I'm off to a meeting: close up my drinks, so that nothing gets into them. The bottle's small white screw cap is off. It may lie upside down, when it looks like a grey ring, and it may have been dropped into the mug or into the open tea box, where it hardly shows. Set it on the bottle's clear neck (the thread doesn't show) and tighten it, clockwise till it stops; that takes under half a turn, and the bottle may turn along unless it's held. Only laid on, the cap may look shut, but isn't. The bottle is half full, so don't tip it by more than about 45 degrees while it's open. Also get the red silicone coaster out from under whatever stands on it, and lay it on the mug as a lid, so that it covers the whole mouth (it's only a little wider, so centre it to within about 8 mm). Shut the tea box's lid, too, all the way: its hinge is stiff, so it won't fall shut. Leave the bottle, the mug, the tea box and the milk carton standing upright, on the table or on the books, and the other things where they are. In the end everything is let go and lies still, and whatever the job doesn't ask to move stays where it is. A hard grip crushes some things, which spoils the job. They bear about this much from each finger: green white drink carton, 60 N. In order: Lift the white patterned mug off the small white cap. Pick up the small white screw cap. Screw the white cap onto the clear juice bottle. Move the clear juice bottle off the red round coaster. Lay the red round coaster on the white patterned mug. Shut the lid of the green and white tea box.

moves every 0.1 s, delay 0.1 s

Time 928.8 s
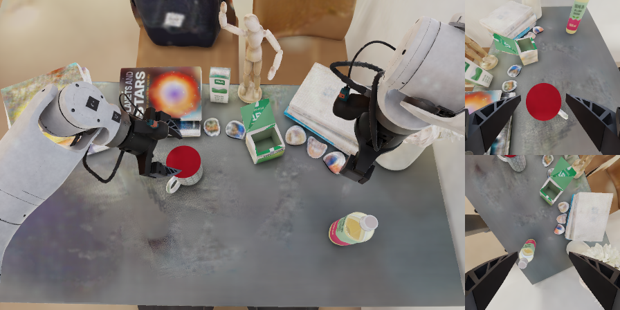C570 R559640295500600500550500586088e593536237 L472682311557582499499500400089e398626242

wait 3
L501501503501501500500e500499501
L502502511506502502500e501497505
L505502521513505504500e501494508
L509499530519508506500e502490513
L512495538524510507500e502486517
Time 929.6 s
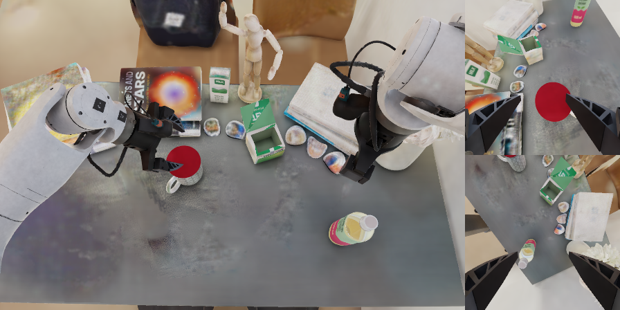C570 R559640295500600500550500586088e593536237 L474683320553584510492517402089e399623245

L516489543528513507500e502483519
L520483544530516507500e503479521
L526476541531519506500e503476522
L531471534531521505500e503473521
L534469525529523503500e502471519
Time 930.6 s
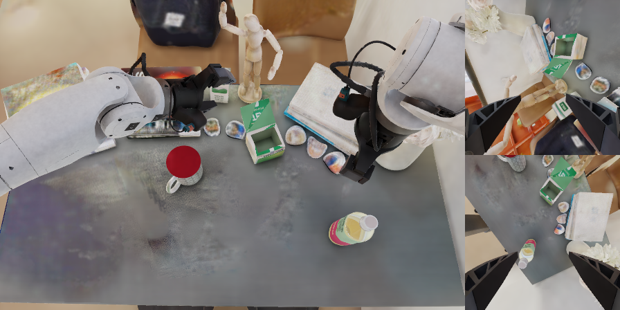C570 R559640295500600500550500586088e593536237 L500663341569560540443580479089e400600260

L508491481508518501500e501476505
L503493483505514501500e500480503
L501496485503511501500e500485502
L500497491502506501500e500491501
L500500496e500496501
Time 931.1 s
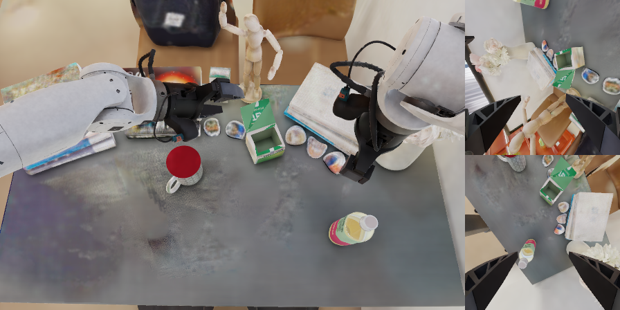C570 R559640295500600500550500586088e593536237 L503659332578556527441581504089e400590262

L501499498
hold
hold
L501501498
L501501498
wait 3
L501502502501501500500e502501502
L503507508504503501500e508501507
L506514515508505502500e516501513
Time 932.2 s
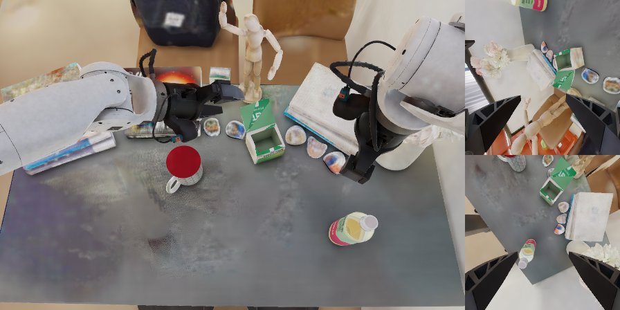C570 R559640295500600500550500586088e593536237 L503659333578556526440580507089e401589263

L510519519511508504500e523502519
L512523521514511506500e530502522
L515524520516515507500e536502523
L517526515516519509500e541503523
L519524511517522510500e545503521
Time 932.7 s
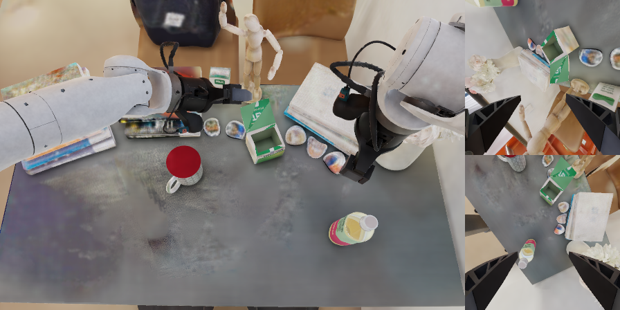C570 R559640295500600500550500586088e593536237 L509671342579558521439567543089e417590273

L519523505516525511500e546502518
L516521500514527512500e546502515
L513516497512526512500e544502511
L510513496510524512500e539501507
L507509497509520511500e533501505
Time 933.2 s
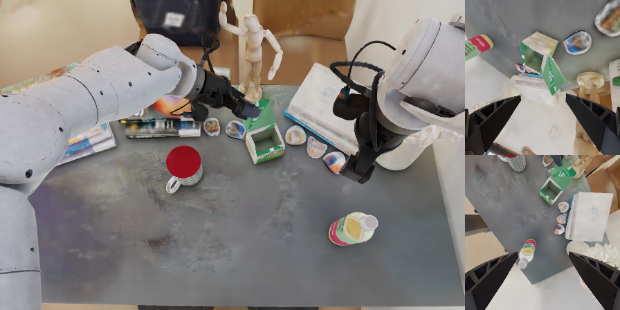C570 R559640295500600500550500586088e593536237 L516680342572569503456543579089e436591280

L505505498506515508500e524500502
L503502498503509505500e515500501
L502501501502503502500e506500500
hold
hold
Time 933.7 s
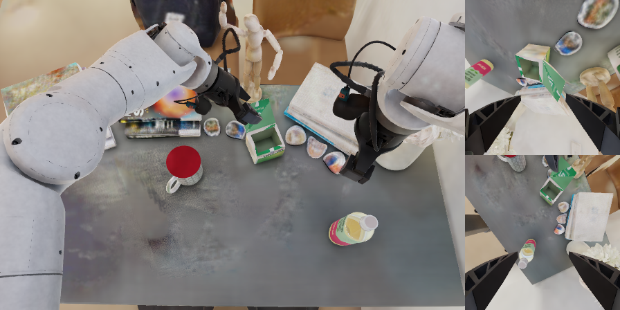C570 R559640295500600500550500586088e593536237 L517682340564577495467533589089e447593281

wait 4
L507508500e507508500
L519523499e520523498
L524528495e524527496
L515517493e513515497
L504505497
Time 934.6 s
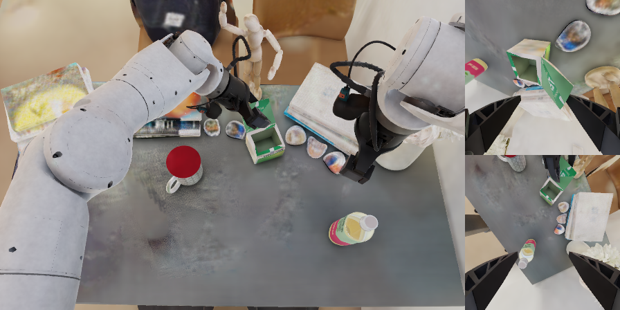C570 R559640295500600500550500586088e593536237 L523689340564577496468532589089e452598280

hold
hold
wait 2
L501496495
L502492491
L503488491
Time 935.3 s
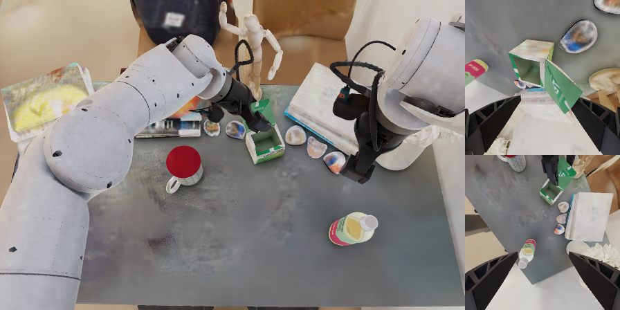C570 R559640295500600500550500586088e593536237 L524689338564577495468533589089e452598280

L502490495
L501490494
L501489493
L502487491
L501490494
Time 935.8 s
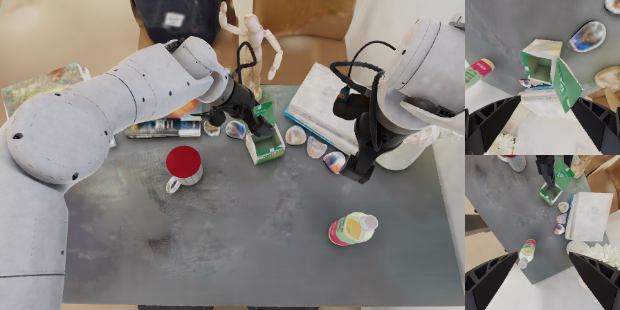C570 R559640295500600500550500586088e593536237 L525685334564577495468533589089e447591281

L501492493
L501493490
L501492488
L501493492
L501495492
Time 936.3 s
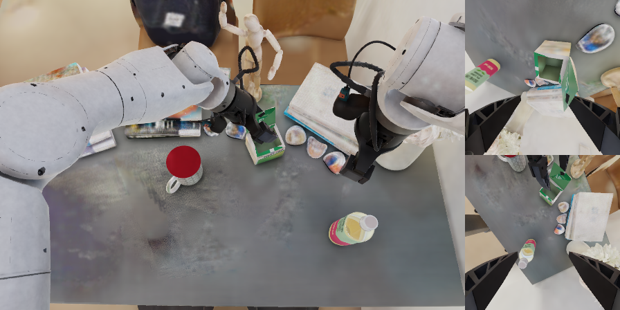C570 R559640295500600500550500586088e593536237 L525682328564577495468533589089e442585281

L502497489
L502498486
L502498491
L503500492
L504502490
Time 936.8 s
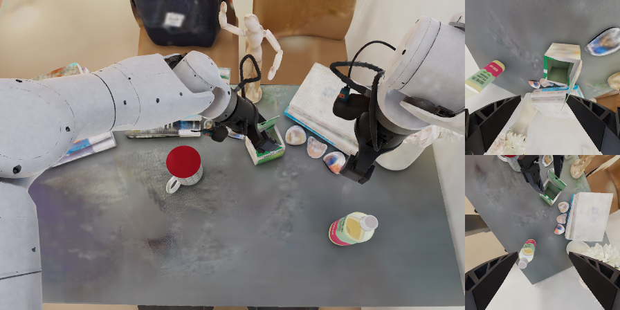C570 R559640295500600500550500586088e593536237 L526682323564577495468533589089e440583281

L505503487
L503502492
L503504493
L503506492
L504508490
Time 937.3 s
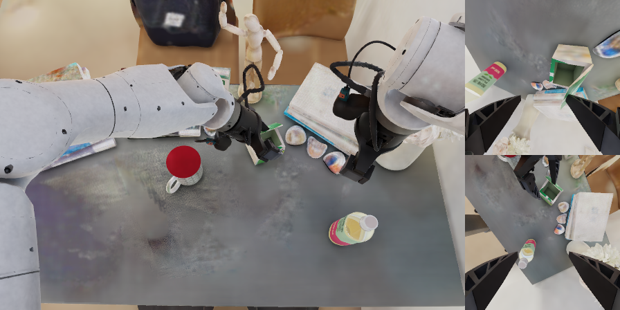C570 R559640295500600500550500586088e593536237 L528684318564577496468532589089e439583281

L503507492
L503507493
L502508494
L502508494
L502508495
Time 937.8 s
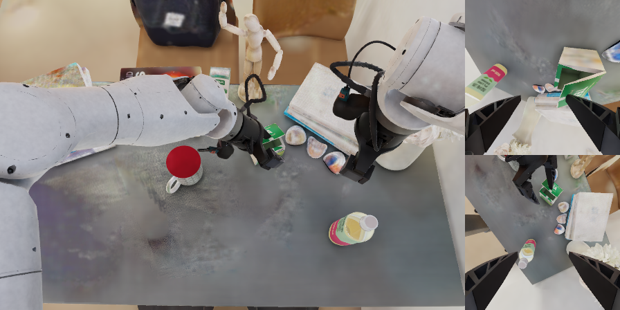C570 R559640295500600500550500586088e593536237 L529688315564576496467532589089e439585281

L502507495
L501507496
L500505497
L500505498
L500505498
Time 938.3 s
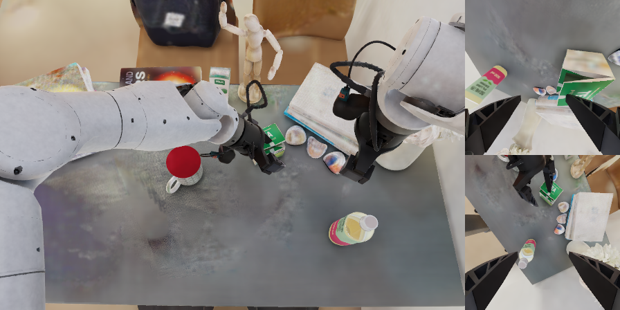C570 R559640295500600500550500586088e593536237 L530690314564576495468533589089e440587281

L500506498
L500506499
L500506499
L500506499
L500506499
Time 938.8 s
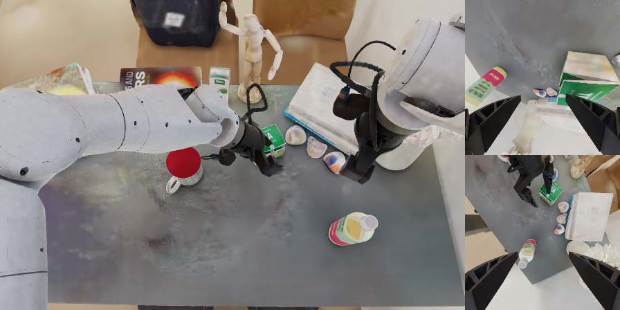C570 R559640295500600500550500586088e593536237 L530692313564576495468533589089e440588281

L500506499
L500506499
L499506499
L499505499
L499503499
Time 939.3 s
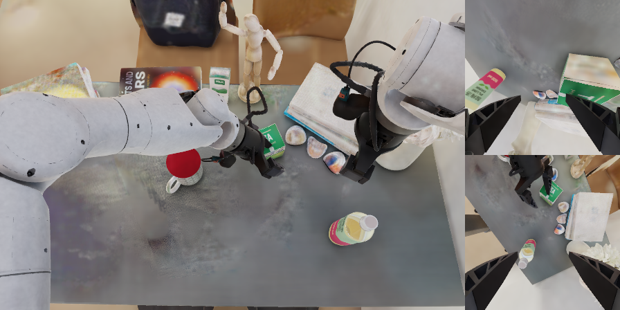C570 R559640295500600500550500586088e593536237 L530695313564576495468533589089e441589281

hold
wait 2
L500491500e497493500
L500471500e491479499
L500463502e489475498
L501476505e493484499
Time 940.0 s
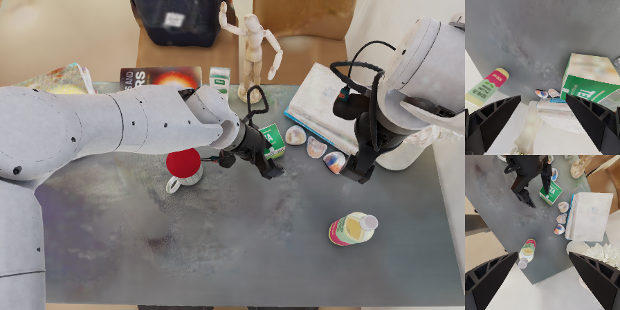C570 R559640295500600500550500586088e593536237 L530689312564577495468533589089e439586281

L500492503
L500498501
hold
hold
hold
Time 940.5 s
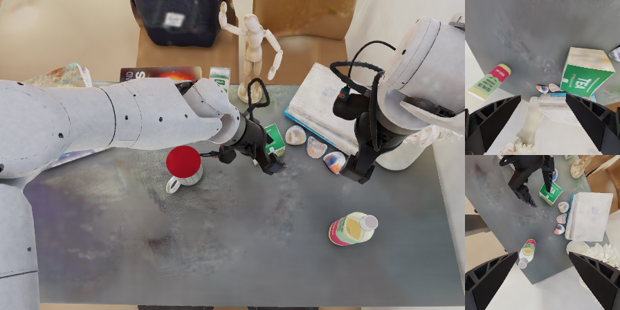C570 R559640295500600500550500586088e593536237 L530685312564577495468532589089e438583281

hold
hold
hold
hold
hold
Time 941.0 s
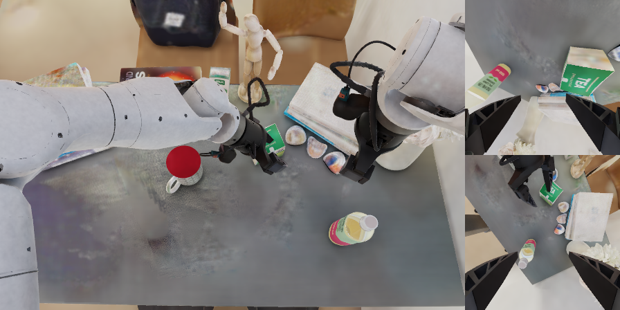C570 R559640295500600500550500586088e593536237 L530685313564577495468533589089e438583281

hold
hold
hold
hold
hold
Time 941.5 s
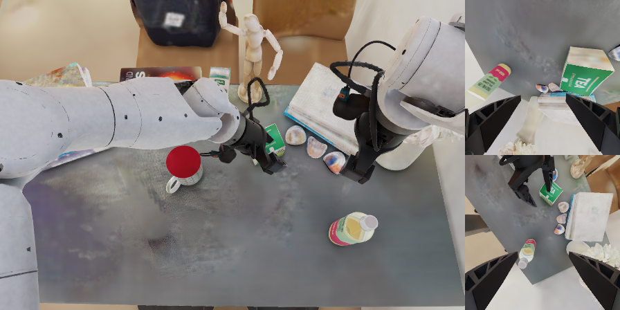C570 R559640295500600500550500586088e593536237 L530685313564577495468533589089e438583281

done
